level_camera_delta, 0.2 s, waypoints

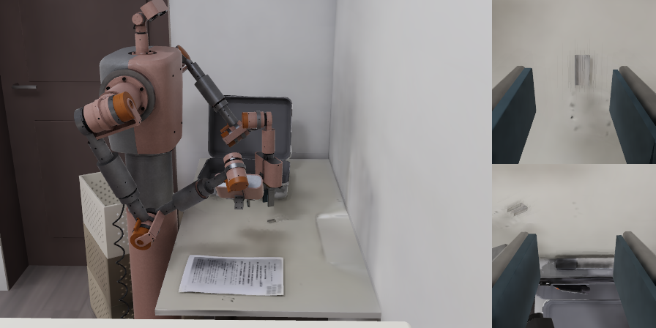R -10 744 1678, 9 74 66, -99 0 13, 32. L 77 791 1799, 1 100 -1, -40 2 92, 33. Camera 879, 0 34 94, 100 0 0

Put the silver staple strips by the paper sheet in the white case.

R500500500500500500499 L513573512501499500501
